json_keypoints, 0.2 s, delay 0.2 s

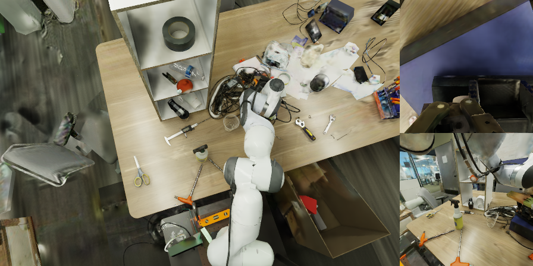R 675 -392 133, 11 -11 -99, 70 71 0, 36. Camera 239 118 1427, 26 -8 -96, -25 -97 2
{"arm": {"points": [661.8, -379.5, 251.9, 655.0, -412.3, 133.3, 694.5, -372.2, 133.3]}}

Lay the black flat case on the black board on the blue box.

{"arm": {"points": [669.0, -387.6, 241.1, 676.9, -404.3, 122.1, 690.8, -389.9, 122.7]}}
